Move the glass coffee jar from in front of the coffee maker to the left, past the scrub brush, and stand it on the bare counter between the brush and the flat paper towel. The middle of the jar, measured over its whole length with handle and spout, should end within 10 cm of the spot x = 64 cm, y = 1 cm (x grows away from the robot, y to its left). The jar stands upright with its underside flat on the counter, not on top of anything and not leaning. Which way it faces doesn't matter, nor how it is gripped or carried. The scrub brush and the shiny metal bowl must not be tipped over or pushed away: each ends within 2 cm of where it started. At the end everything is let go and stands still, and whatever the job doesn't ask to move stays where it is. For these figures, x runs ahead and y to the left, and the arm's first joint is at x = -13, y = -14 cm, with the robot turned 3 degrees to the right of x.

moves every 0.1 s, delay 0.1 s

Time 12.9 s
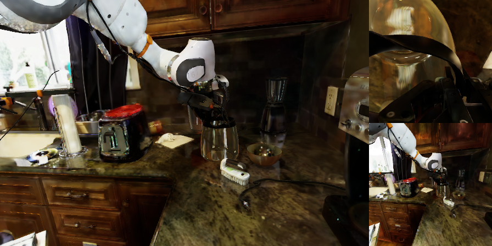C515 R517556448506593536420483558011e434461342

R498502508
R498501508
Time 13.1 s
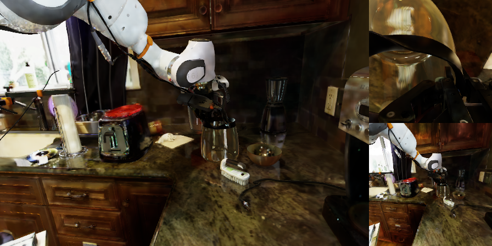C515 R517556448506593536420483558011e434461342

R498501508
R498501508
R498501507
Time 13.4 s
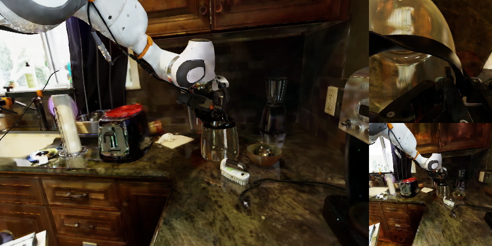C515 R517556448506593536420483557011e434461342

R498501506
R499501504
